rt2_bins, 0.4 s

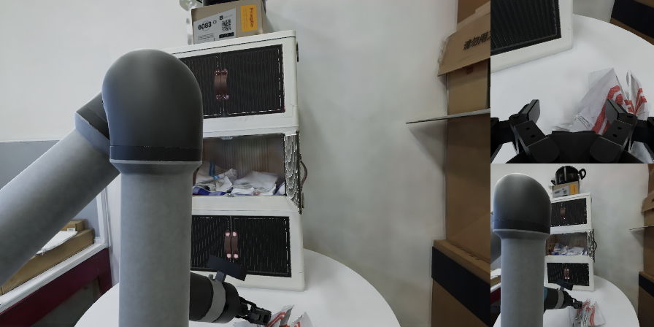R 538 -172 94, 77 -24 -59, -30 -95 0, 80. Camera 30 -384 487, 92 38 -8, 38 -92 -5

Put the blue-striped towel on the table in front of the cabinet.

0 114 141 187 128 123 134 13
